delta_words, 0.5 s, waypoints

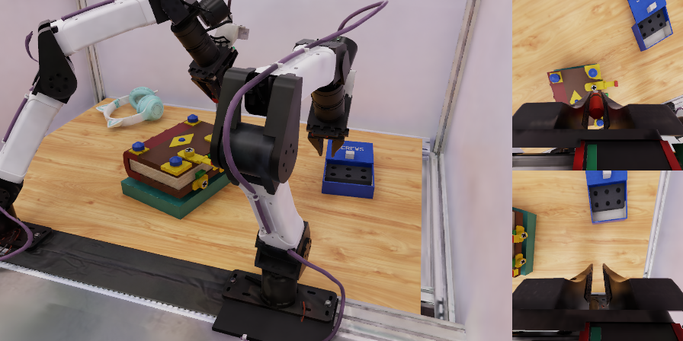R 146 438 811, 18 81 55, 95 -1 -31, 20. L -87 386 974, 41 82 41, 74 -3 -68, 21. Camera 623, 0 52 86, 100 0 0

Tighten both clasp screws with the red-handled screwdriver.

R right 0 open 1 L left 4 down 35 away 1 tipnear 1 ccw 6 tipleft 3 close 21
